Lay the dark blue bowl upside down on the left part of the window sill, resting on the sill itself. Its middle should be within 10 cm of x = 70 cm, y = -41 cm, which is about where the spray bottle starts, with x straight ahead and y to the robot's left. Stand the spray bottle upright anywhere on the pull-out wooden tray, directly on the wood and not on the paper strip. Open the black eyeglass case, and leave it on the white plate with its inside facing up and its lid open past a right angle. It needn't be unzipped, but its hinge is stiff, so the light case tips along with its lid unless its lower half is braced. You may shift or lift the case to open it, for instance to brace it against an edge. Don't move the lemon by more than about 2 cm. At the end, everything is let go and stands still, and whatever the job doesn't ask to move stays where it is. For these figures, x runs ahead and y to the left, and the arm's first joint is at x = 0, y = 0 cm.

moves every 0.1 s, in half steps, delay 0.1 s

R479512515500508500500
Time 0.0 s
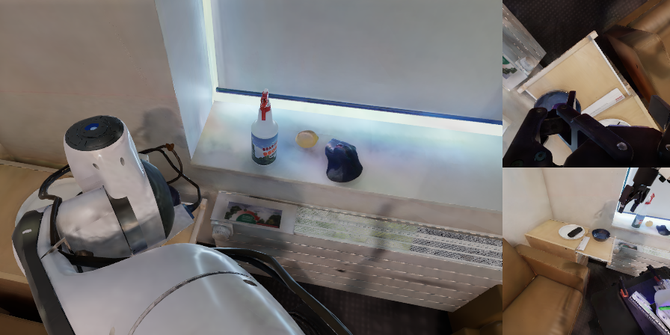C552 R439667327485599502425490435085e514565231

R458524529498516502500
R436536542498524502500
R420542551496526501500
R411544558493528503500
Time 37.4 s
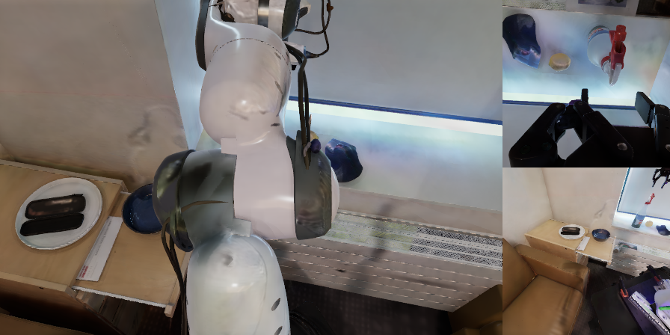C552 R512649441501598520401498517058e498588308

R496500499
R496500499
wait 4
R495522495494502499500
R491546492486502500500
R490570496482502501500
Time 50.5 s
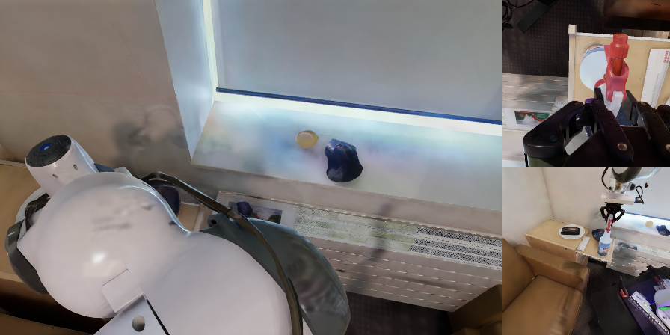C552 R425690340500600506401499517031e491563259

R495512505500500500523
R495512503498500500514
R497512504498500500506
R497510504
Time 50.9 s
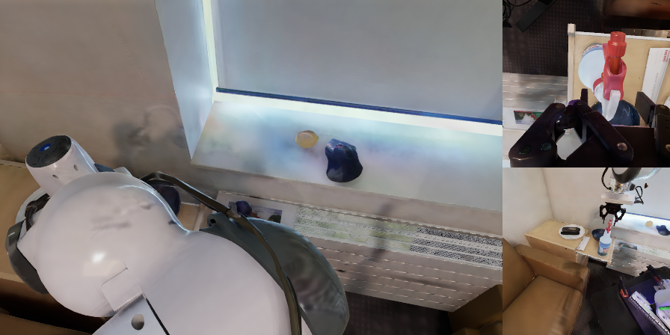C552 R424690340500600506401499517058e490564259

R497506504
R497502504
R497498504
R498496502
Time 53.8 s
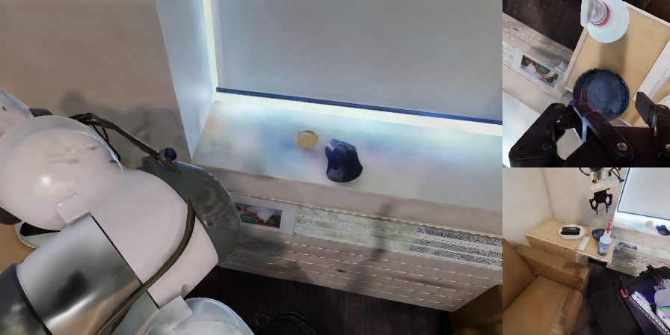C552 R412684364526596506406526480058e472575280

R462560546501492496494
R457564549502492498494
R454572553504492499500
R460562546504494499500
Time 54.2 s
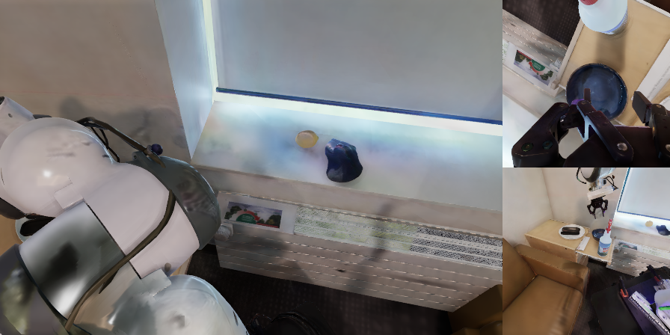C552 R408694369527596505406527478052e466581287

R459566548504494499500
R459568550504494499500
R454574555504496499500
R461560548504496499500
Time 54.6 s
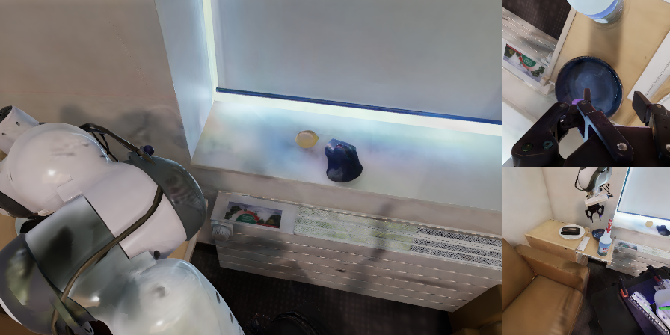C552 R403704374527596504407527477052e461589293

R459564552504496499500
R459564552506494499500
R459562550506494499500
R462556546506494499500
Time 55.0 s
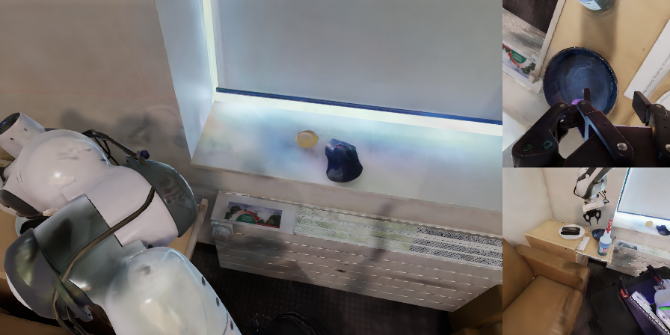C552 R400714379527596504406527477052e457597299

R467542539506494499500
R470532535506494499495
R472526532506494499495
R474522530506494499500
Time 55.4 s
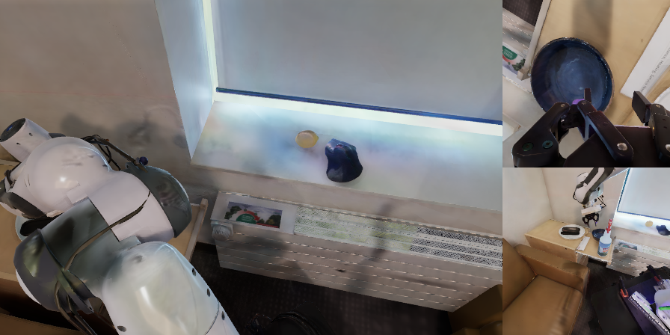C552 R397721382527596504406527477049e454605302

R477518526506492499500
R480518523504492499500
R480516523504494499500
R480516521505494497500
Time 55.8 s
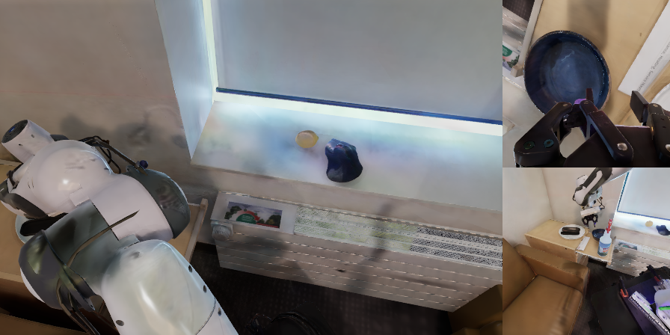C552 R395724385526596504406526477047e452608304

R482514519505494497500
R485510516505494497500
R488504512505494497500
R490498510505494497500
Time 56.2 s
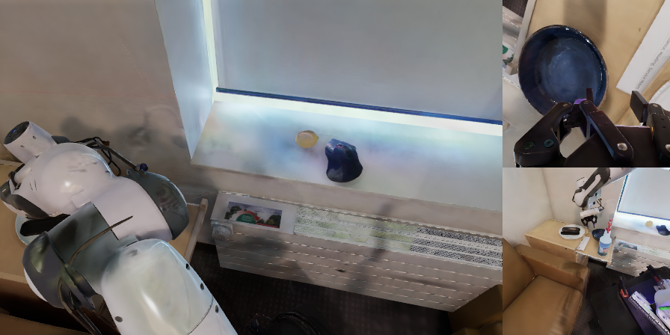C552 R394726386526597504406526477047e452611305

R490496510505494497500
R490496508505494497500
R492496509505494497500
R493498507505496497500
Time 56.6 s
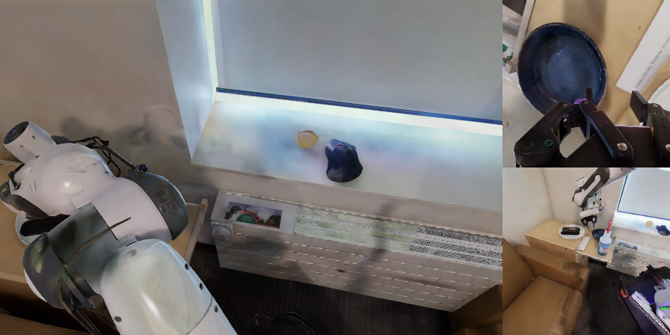C552 R393726387526596505406526477047e451612305

R495500503
hold
hold
R504500503
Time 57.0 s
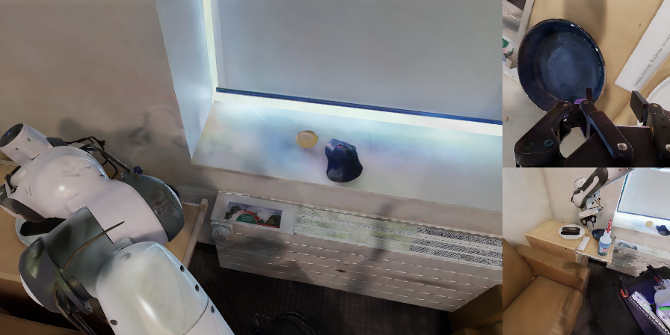C552 R392726387527596507407528475047e450612304

hold
hold
hold
hold
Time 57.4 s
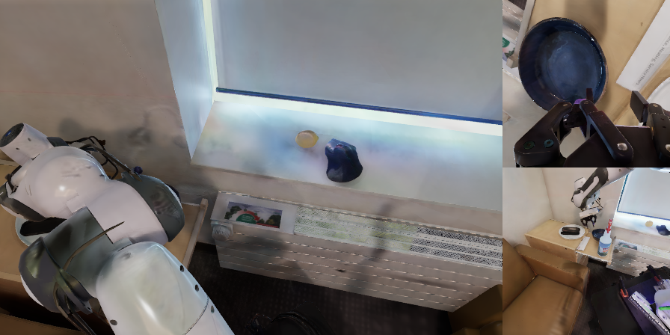C552 R393726387527596507407528475047e450613304

R508522499
R518546499
R528570501
R530582503
R530580501
R524566500
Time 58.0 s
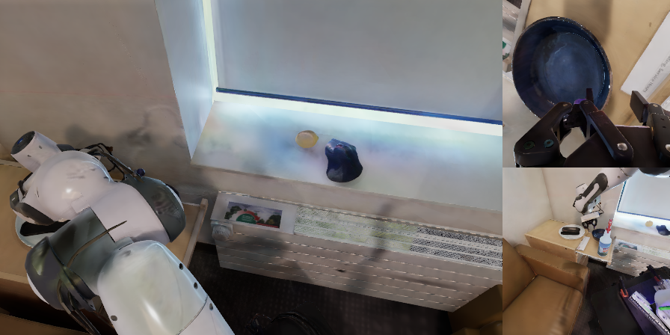C552 R396735388528596507408529475047e450616306

R518552499
R513538498
R508530499
R508524499
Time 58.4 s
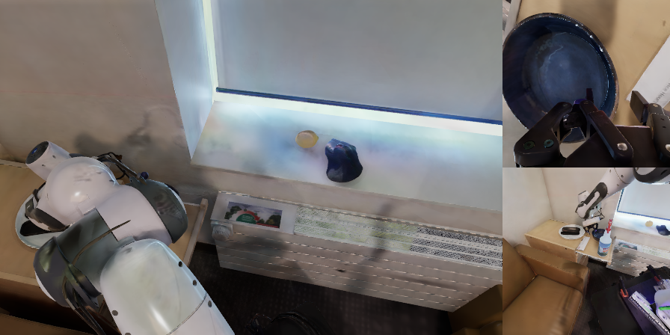C552 R399743388528596506408529475047e450620307

R506522499
R506520499
R506520499502500502496
R506520501
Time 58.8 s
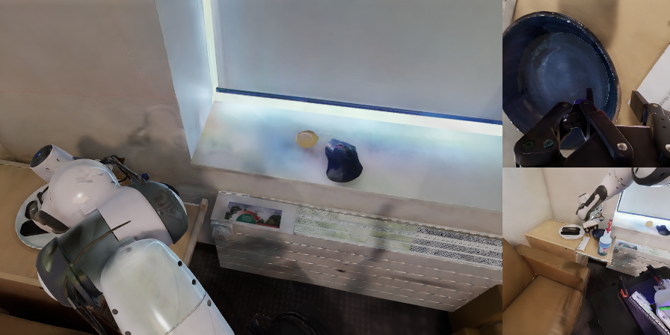C552 R400746388528596506408529475047e450621308

R506518501
R504512501501502504478
R502508502501502504478
R500504502501502504480
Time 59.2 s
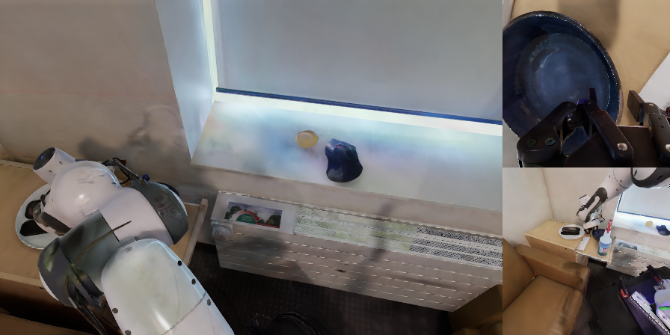C552 R401748388528596506408529474036e449622308

R500504500501502504490
hold
hold
R501502496
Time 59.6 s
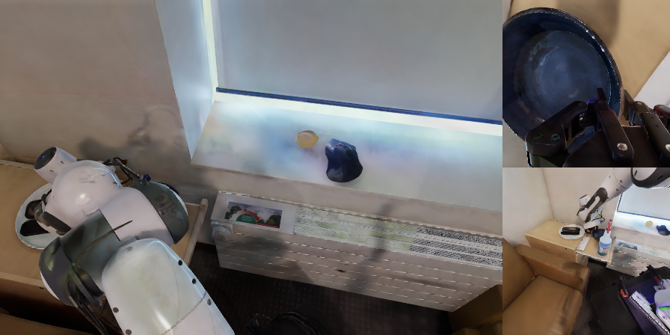C552 R400749389527596507407528475021e450623308

R501502494
R501500494
R499498494
R499496496
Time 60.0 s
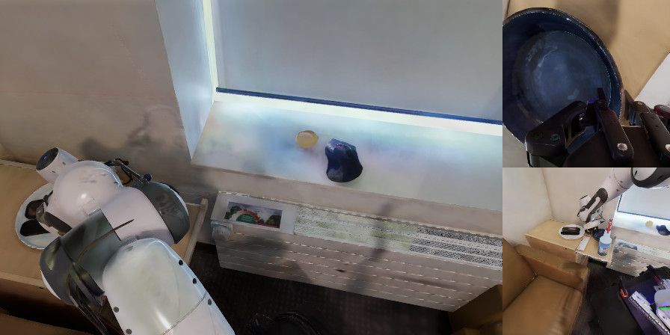C552 R401750389527596507407528475021e450623308

R499494496
R500494498500500500479
R500494498500500500479
R502494498500500500482
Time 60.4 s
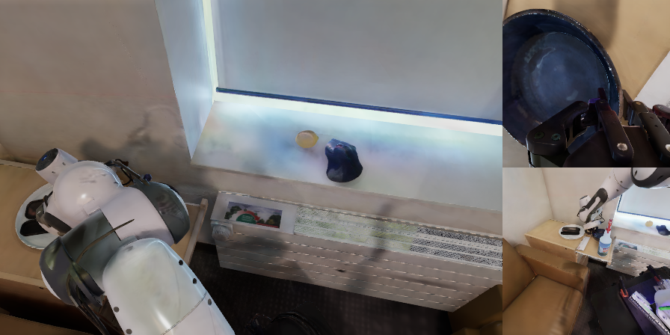C552 R400750388527596507407528475014e450622308

R502494498500500500491
R505496497500500498494
R503496496500500498494
R502496498500500498494
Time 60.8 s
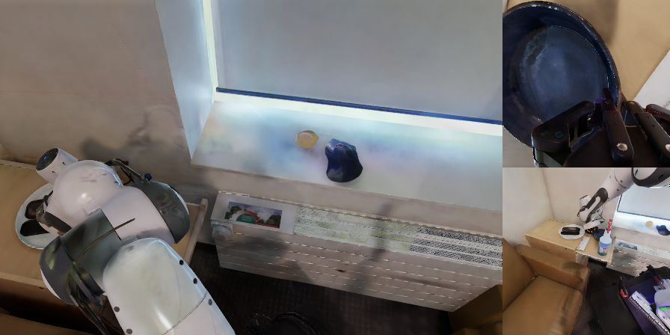C552 R400749388526596507407527475007e450622308

R502496498
hold
hold
R500496502
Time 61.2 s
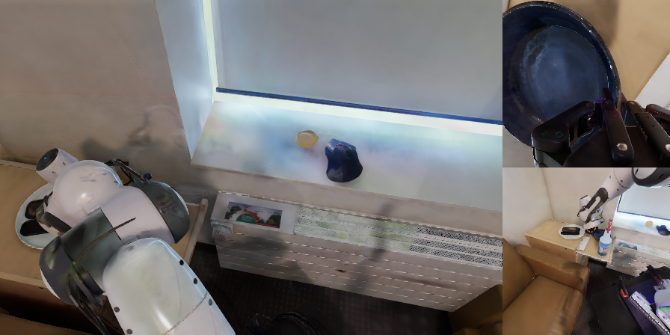C552 R401749388527596507407527475007e450622308

R500496502
R500496502
R500496502
R500496502
R500496502
R500496502
R501496504
R501496504
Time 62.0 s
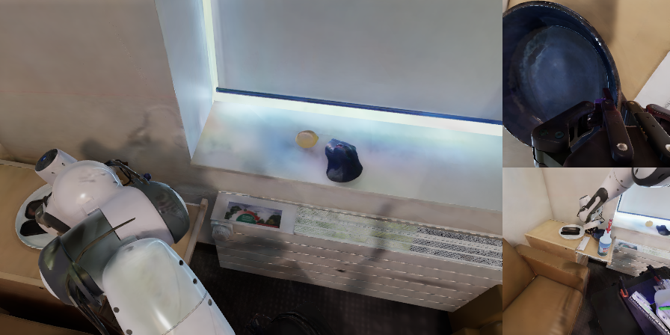C552 R400749388527596507407527475007e450622308

R503496505
R503498505
R503498505
hold
hold
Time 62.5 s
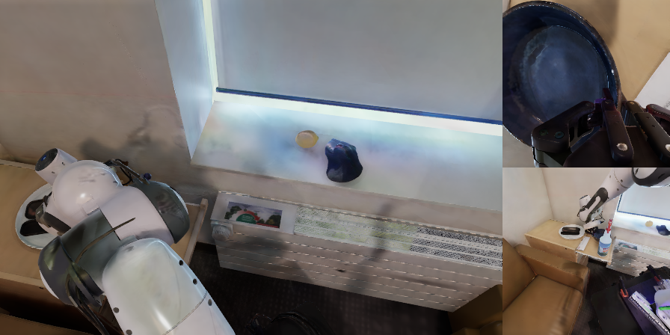C552 R401749388527596507407528476007e450622308

hold
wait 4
R499474506
R498448512
R507420517499502506494
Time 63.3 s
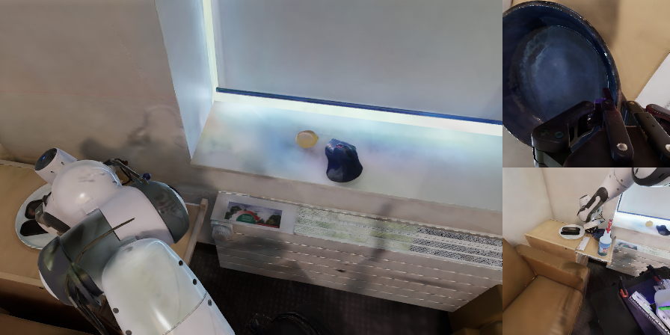C552 R401748388527596507407528476007e450621308

R519402520498504510494
R556400518498510524494
R592406508495516538494
R618412500493520550494
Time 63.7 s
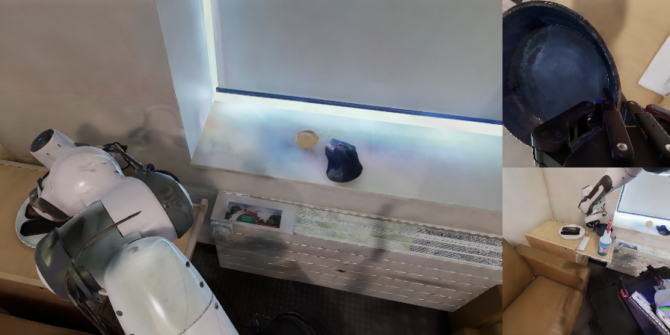C552 R403734394524597509405525480007e455612307

R629414492495520554494
R628412486496520556494
R617410482500520557494
R606408486504520558494
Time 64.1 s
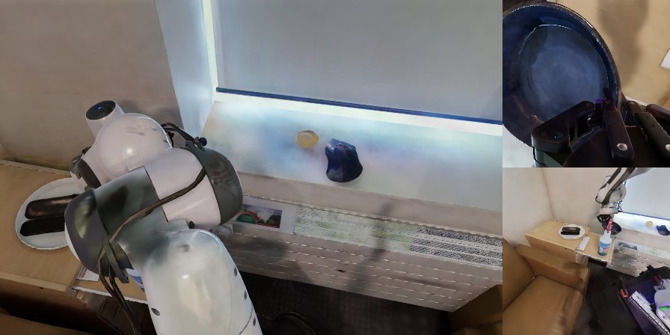C552 R423722399501600505400502491007e472596307

R599406493507520556494
R593408504511520555494
R589408513515520555494
R585410525519518554494
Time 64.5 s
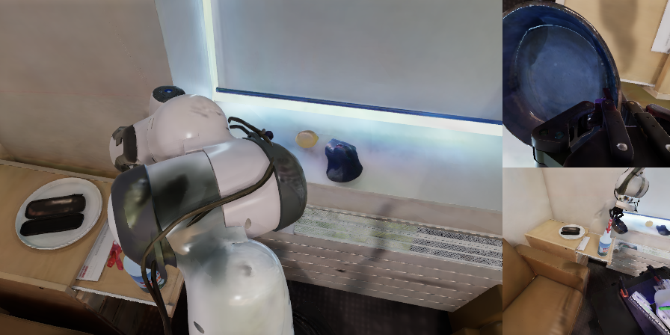C552 R439709401474596507403474502007e490584302

R583414535521518552494
R580416544524518551494
R576418552526518549494
R573422557528518550494
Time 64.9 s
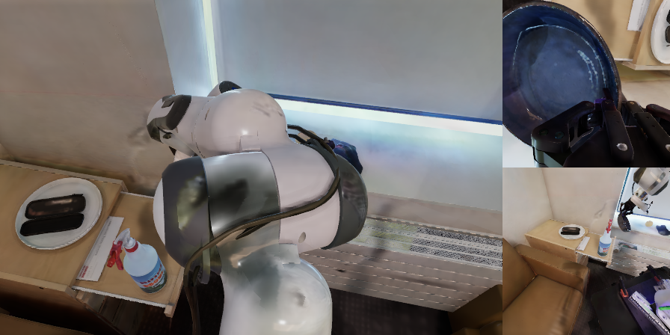C552 R451697405450585516415448506007e504579298

R571424559526520547494
R569430561526520549494e563504491
R566434564524520549494
R545452555518516536494
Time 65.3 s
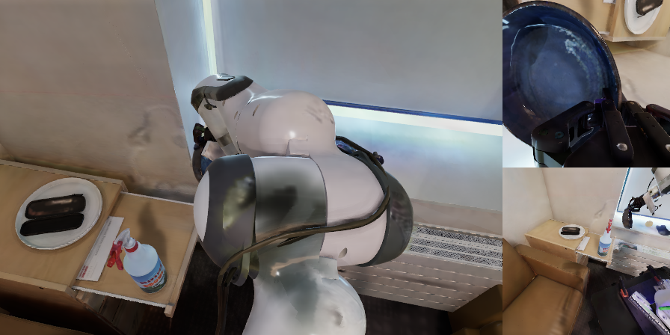C552 R462687412433568529430429505007e514579295

R546456565520518536494
R544460575521522542494
R552464586524524549494
R565470594523528553494
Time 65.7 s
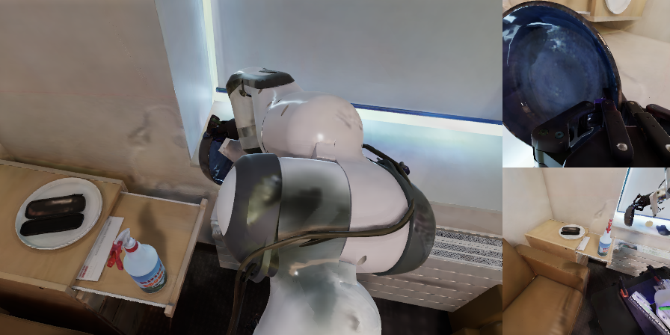C552 R468681418425553538443418502007e520580295

R572478600525530553494
R571484604525532555494
R567492605525532555494
R563500606523534553494
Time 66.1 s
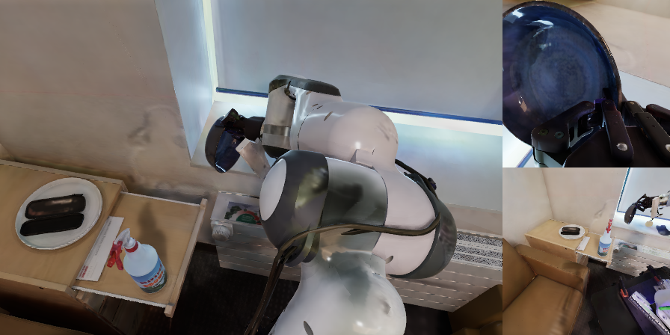C552 R476679427419530551463407498007e530588299

R562508608523536553494
R562512608523536555494
R565514607523538555494
R569518607523538555494
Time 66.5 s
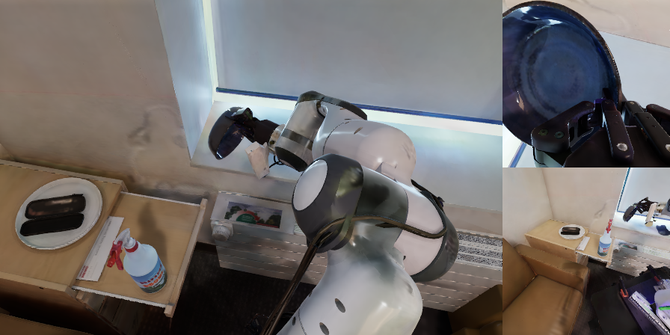C552 R482681438422506563484402491007e540601305

R573518608521540554494
R575520606521540554494
R569530595518536550494
R559538581515530541494
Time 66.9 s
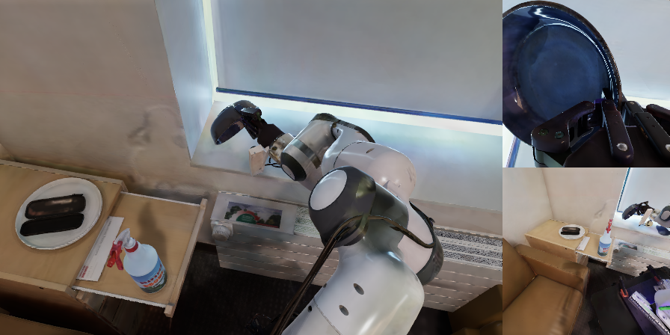C552 R489684449433483572505402481007e545618311

R546536563509524530494e499602526
R534538549504518521494e492578521
R524534537502514514494
R517532529500512510494
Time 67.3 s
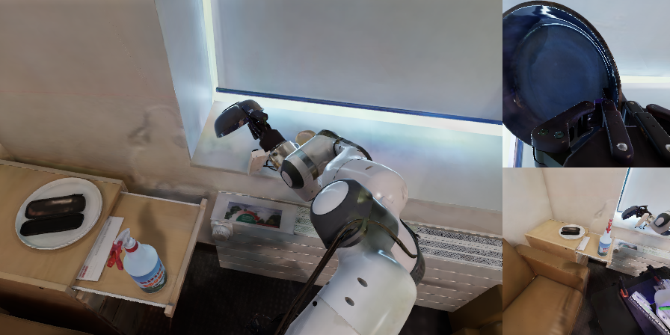C552 R494689455441472575515404476007e547631314

R516528523498510510494
R517526521499510508494
R517526519499510508494
R517524519499508508494
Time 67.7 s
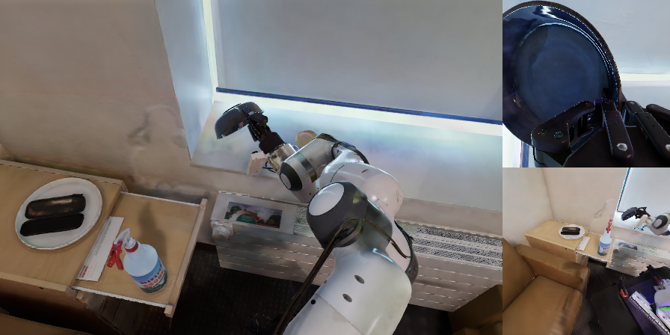C552 R494693456442471576515404475007e546635315

R515526517499508508494
R513526517499508508494
R512526514499508508494
R512520514499508508494
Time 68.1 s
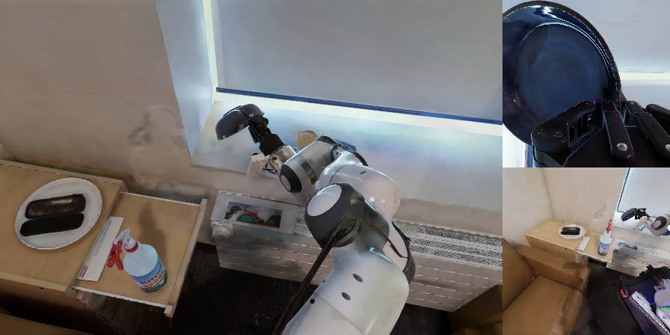C552 R494695457442471576515404475007e546636316

R512518514499508506494
R512518514497508506494
R512518514497508506494
R512518514497508506494
R512518514497508506494
R512516512497506506494
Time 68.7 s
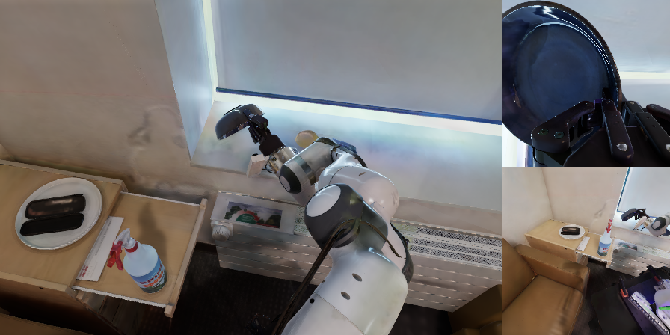C552 R494695457443469576516405474007e545638316

R508516510497506504494
R505514507
R504514503
R500512500
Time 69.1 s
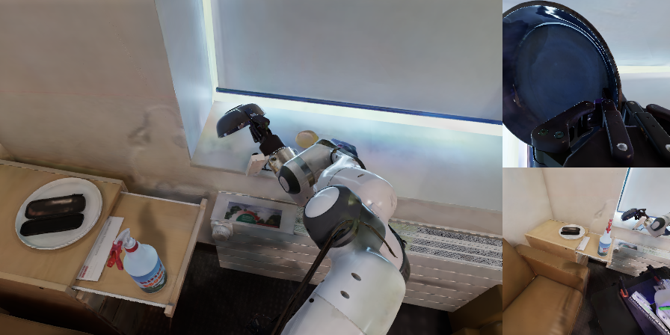C552 R496696458446468577519405474007e545639316

R500512500
R498512500
R498512500
R498512500
R506514489489500492514
R514516480482500487514
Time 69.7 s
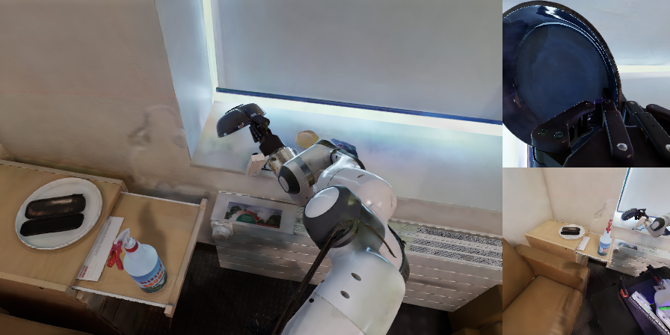C552 R496696459446468578519405473007e545639316

R524524466469500478528
R527516448464498475519
R525512439458496472531
R521508435456494472522
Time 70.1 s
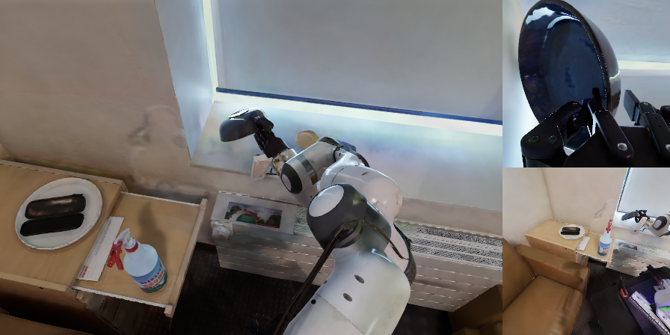C552 R500703458446484583508401486033e546635315

R517512438454492472537
R514518444452494471530
R508532453452494471533
R503542460454494474524
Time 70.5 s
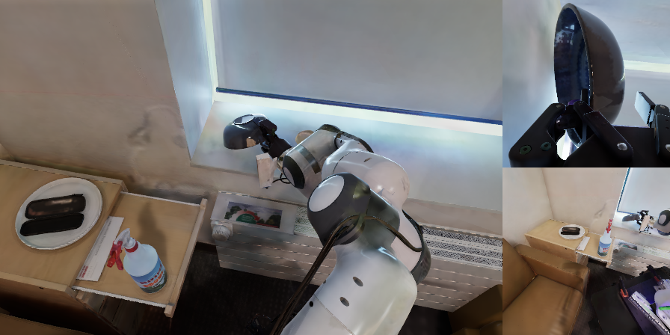C552 R503710453446511583493401508063e545624314

R500542465459494477518
R502542468465494480510
R511534469471496483500
R519530473474496485500
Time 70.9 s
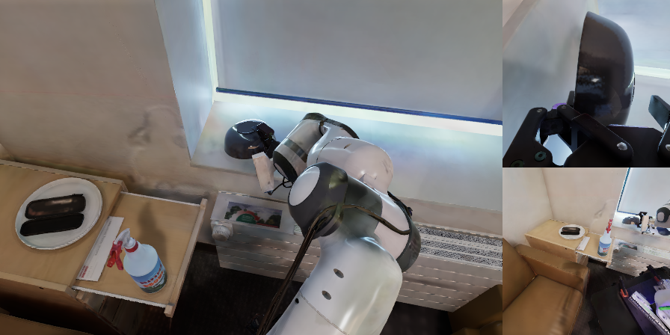C552 R502720449447534578480406527085e539619316

R529516471480498488500
R534506467483498491500
R540492456487500494500
R542484444490498496500e500440476
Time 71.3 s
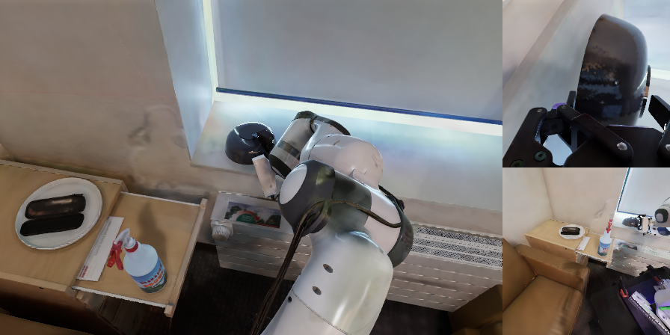C552 R504726446449544574474410536085e536618317

R542478432492498499500
R544474424494498501500
R543456418495498503500
R543438414497498506500
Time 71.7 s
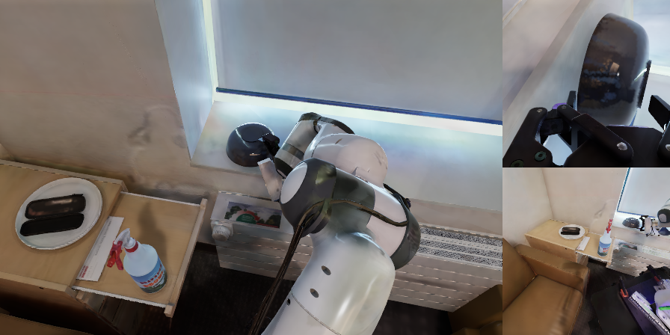C552 R510727442451548573471412538085e537614315

R541418416499498506500
R537408415
R521426426497498506500
R506448440495498505500
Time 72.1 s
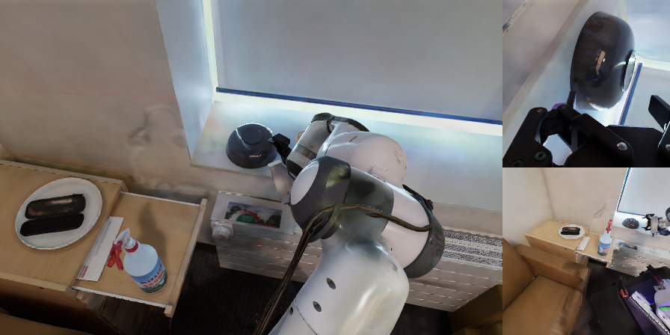C552 R517719435451547574471412537085e539607310

R494468452495498505500
R489482459495498507500
R492486464497498508500
R495486469497498508500
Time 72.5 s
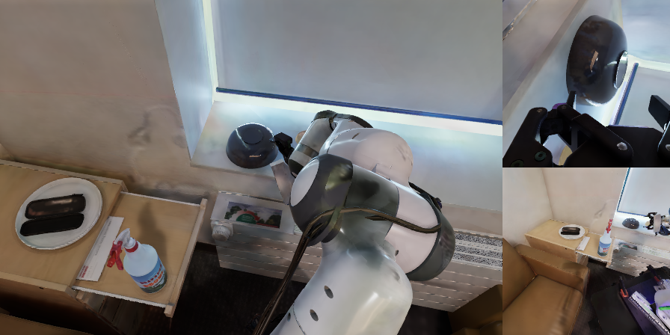C552 R517715432451548573471412538085e539602307

R501486472497498506500
R502488478
R501494484
R497500491
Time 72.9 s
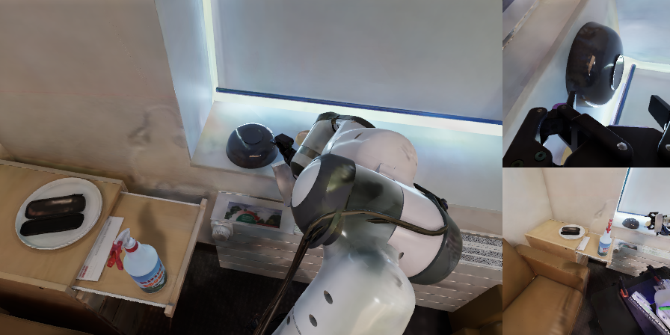C552 R517713429450547573473412538085e539599305

R496504497
R498506502
R499506504
R501504506
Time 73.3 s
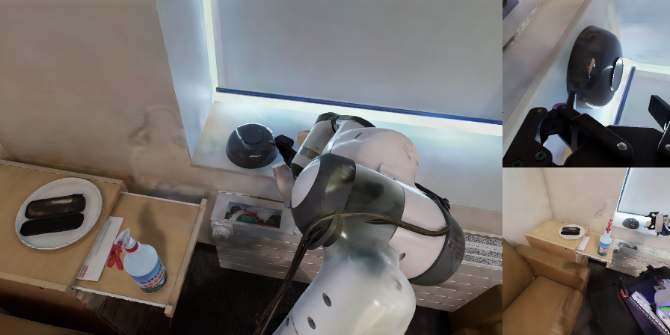C552 R517713428449547572473412539085e538598304

R501504506
R501504506
R499504506
R499504506
R501502508
R501502506
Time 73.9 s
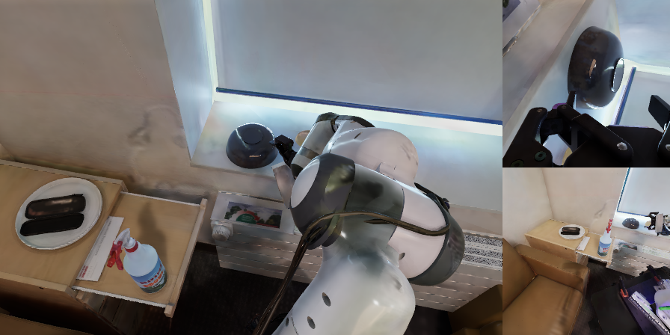C552 R516713428449547572473412539085e538598304

R503502507
R503502507
R503502507
R501504504
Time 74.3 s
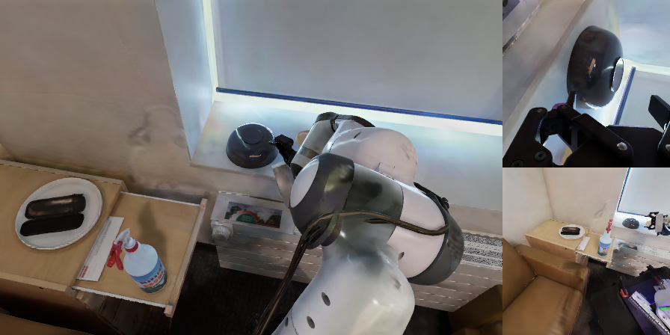C552 R517713428449547572473412539085e538598304

R500504502
hold
hold
hold
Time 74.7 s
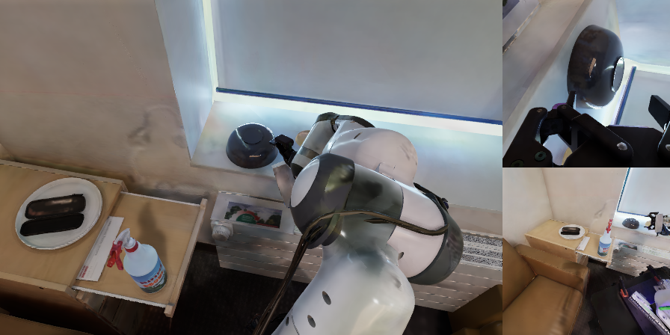C552 R517714428449547572473412539085e538599305

hold
hold
hold
hold
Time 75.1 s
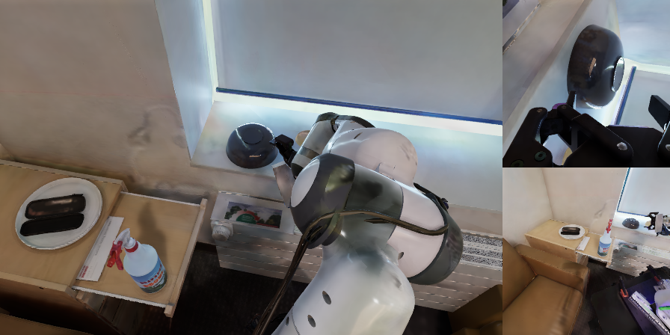C552 R517714429449547572473412539085e538599305

hold
hold
hold
hold
